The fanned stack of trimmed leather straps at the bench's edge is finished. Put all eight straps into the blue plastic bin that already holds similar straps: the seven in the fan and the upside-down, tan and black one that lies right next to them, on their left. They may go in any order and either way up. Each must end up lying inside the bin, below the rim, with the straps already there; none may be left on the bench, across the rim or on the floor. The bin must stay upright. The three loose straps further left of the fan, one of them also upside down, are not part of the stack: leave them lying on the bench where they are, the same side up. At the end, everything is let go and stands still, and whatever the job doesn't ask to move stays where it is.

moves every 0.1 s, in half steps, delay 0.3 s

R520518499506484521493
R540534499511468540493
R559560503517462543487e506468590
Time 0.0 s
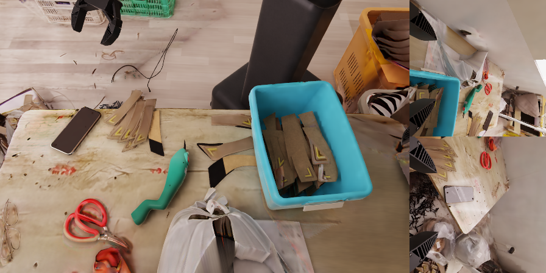C563 R417636394457558431414498551094e519599474 L582602287422557473469502595095e647584385

R557558503517462543490e487466585
R559558503518460542487
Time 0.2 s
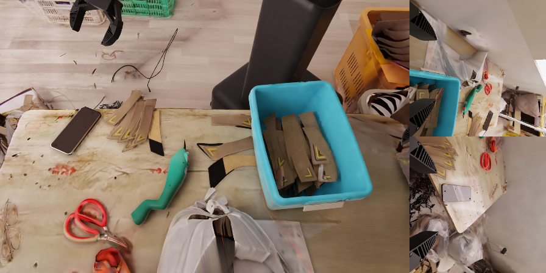C563 R420638393456553428410482541091e520597480 L582602287422557473469502595095e647584385

R560558501517462543491
R555556502515462544487
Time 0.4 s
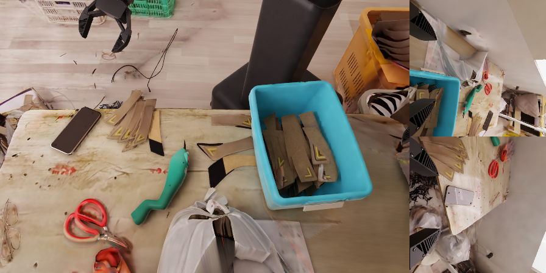C563 R425642393457550425411465527083e520594487 L582602287422557473469502595095e647584385

R557554503517462543490
R554552503517462543487
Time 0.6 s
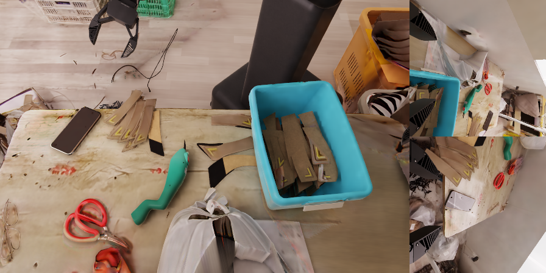C563 R430647393459547422415448513077e518592492 L582602287422557473469502595095e647584385

R556552499515462544491
R553550498515462544487
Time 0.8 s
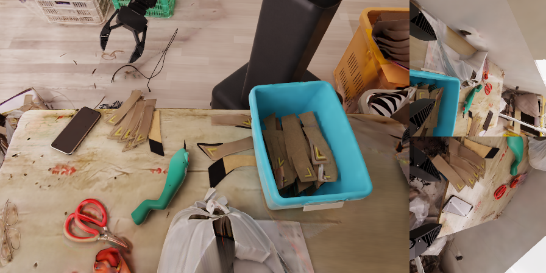C563 R435652393462545419425434498070e515590495 L582602287422557473469502595095e647584385

R553546498515462544490
R550546498514464543487
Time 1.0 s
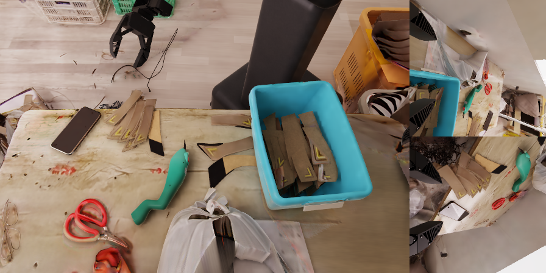C563 R441657393466543417438423485063e512589496 L582602287422557473469502595095e647584385

R552546494513466538491
R554546490510472531493
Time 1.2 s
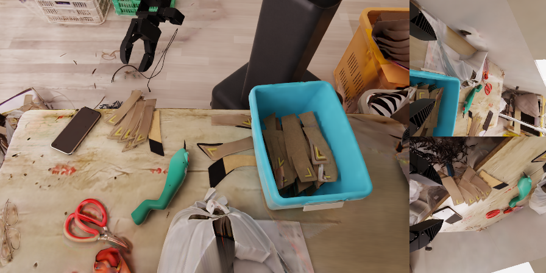C563 R446661393470543415455415473056e509588497 L582602287422557473469502595095e647584385

R552546488507478528500
R554548487505484522500
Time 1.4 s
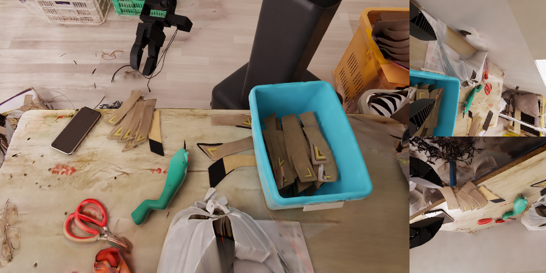C563 R451666392475543413473411464050e507588496 L582602287422557473469502595095e647584385

R556548483503486516500
R534530488502492509500
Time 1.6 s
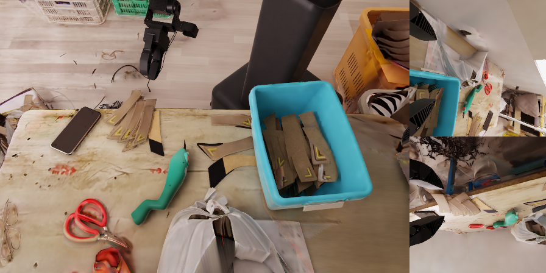C563 R456671391477543412486410460047e507588495 L582602287422557473469502595095e647584385

R511510494
hold
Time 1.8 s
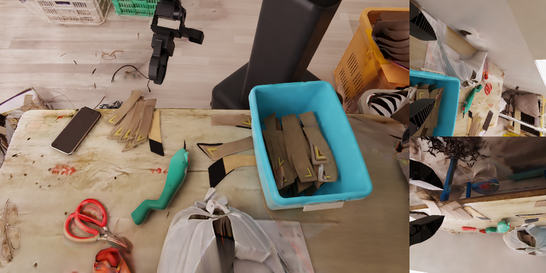C563 R462675390479542412494409458047e508590493 L582602287422557473469502595095e647584385

hold
hold
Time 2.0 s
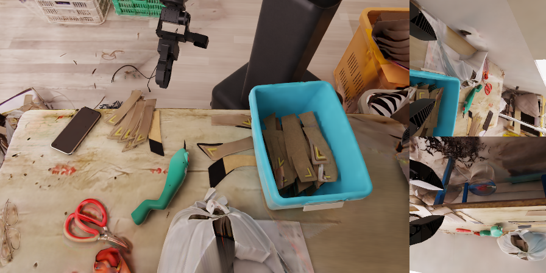C563 R463677389480542412495409458047e508590493 L582602287422557473469502595095e647584385

hold
hold
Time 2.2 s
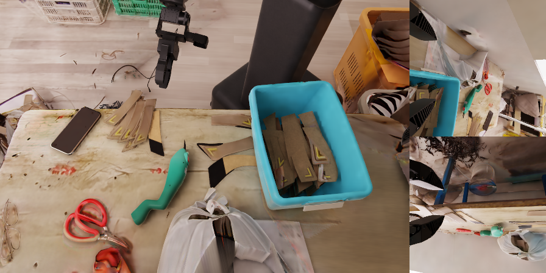C563 R463677389480542412495409458047e508591492 L582602287422557473469502595095e647584385

hold
R495508471
R491514441
R486510432
R485508443
R490502462
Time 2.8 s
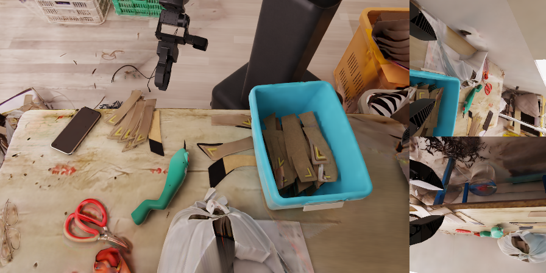C563 R462678384480542412495410458047e507592488 L582602287422557473469502595095e647584385

R496496473
R499492493500502500482
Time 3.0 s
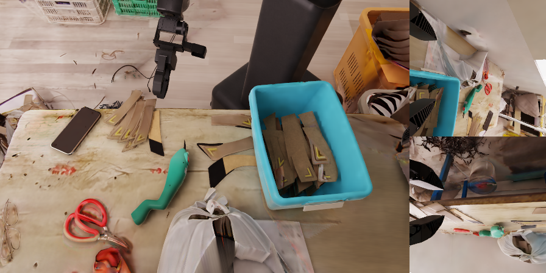C563 R461679378479542412495409458047e506594483 L582602287422557473469502595095e647584385

R501488504500502500482
R503490513500500500465
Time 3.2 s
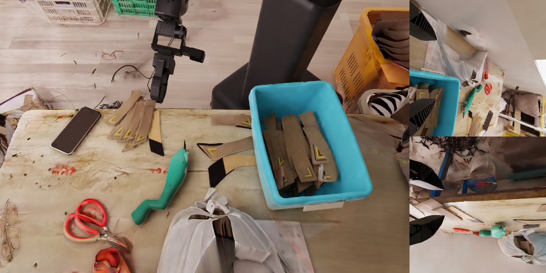C563 R460679375479542412495409458047e506595481 L582602287422557473469502595095e647584385

R500494516500500500474
R499496511500500500476
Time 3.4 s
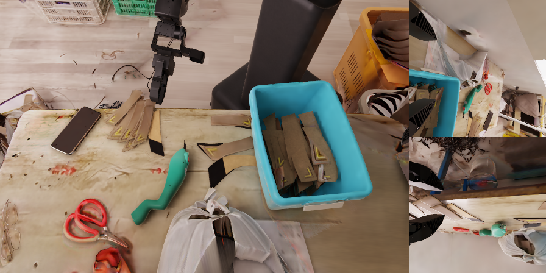C563 R461677374479542412495409458034e506595482 L582602287422557473469502595095e647584385

R501496507500500500489
R500496510
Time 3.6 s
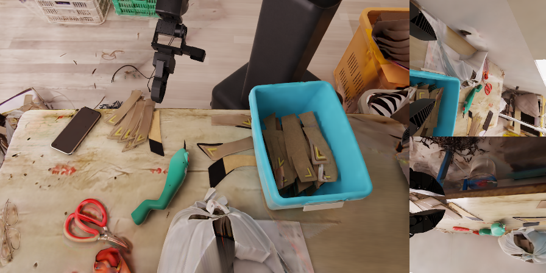C563 R461677376479542412495409458012e506594483 L582602287422557473469502595095e647584385

R504498515
R506502521
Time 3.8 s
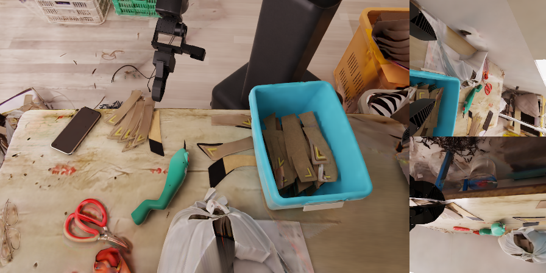C563 R461676376479542412495409458004e506594484 L582602287422557473469502595095e647584385

R506502521
R500504510500502500523
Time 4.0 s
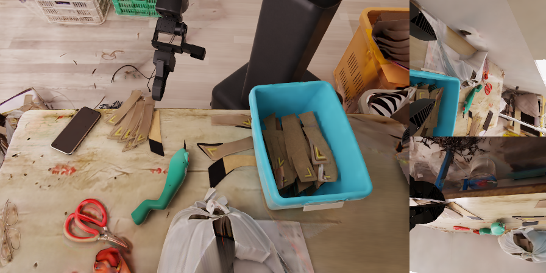C563 R461676377479542412495409458004e507594485 L582602287422557473469502595095e647584385

R496502498499502498523
R495514481499500498537
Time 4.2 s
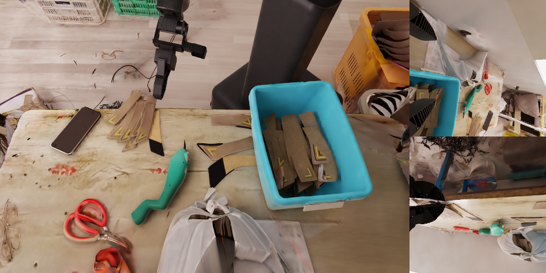C563 R462677379479542412495409458004e507594486 L582602287422557473469502595095e647584385

R493522469500500500526
R492514458500500500519
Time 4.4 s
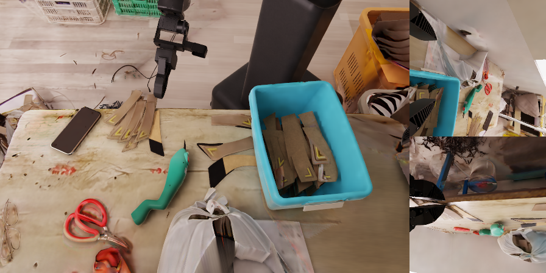C563 R462677379479542412495409458018e507594485 L582602287422557473469502595095e647584385

R488502453500500500509
R493488475500500500486
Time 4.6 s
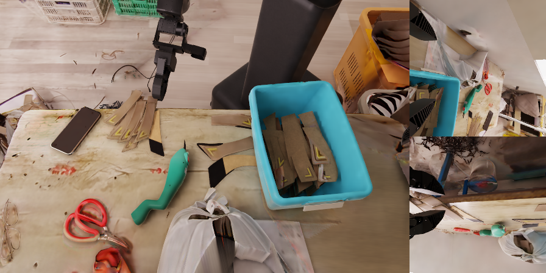C563 R461679376479542412495409458038e506595482 L582602287422557473469502595095e647584385

R502480499500500500483
R503486516500500500465
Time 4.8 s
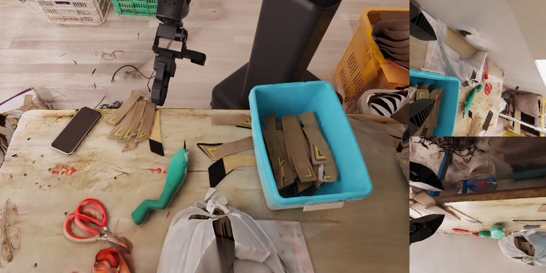C563 R460680371479542412495409458045e506596479 L582602287422557473469502595095e647584385

R500492516500500500473
R499496511500500500476
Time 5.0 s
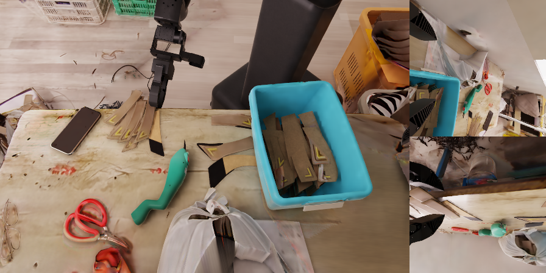C563 R460678370479542412495409458034e505596479 L582602287422557473469502595095e647584385

R501496507500500500489
R504492505500500500493
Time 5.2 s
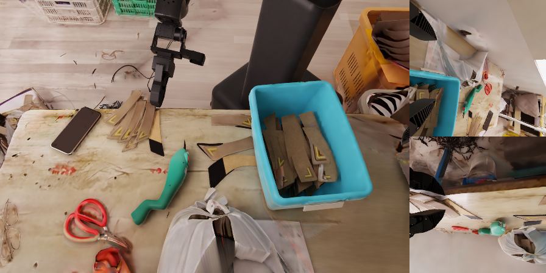C563 R460677372479542412495409458012e506595480 L582602287422557473469502595095e647584385

R504488502500500500494
R507470499500502500494
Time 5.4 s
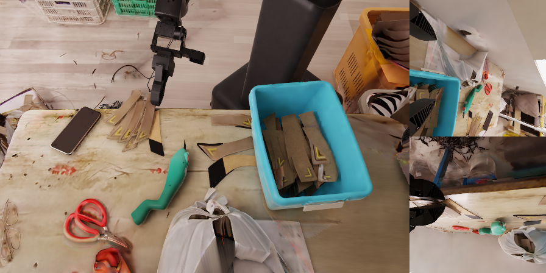C563 R460676372479542412495409458008e506595481 L582602287422557473469502595095e647584385

R510452500
R508426488
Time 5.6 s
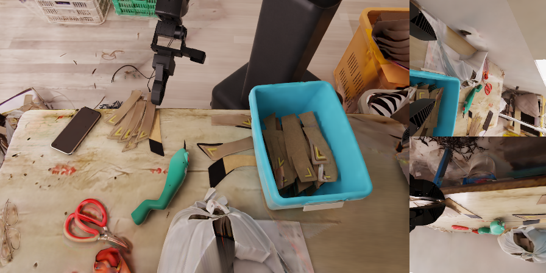C563 R461675372479542412495409458008e507595482 L582602287422557473469502595095e647584385

R502408477
R499394467
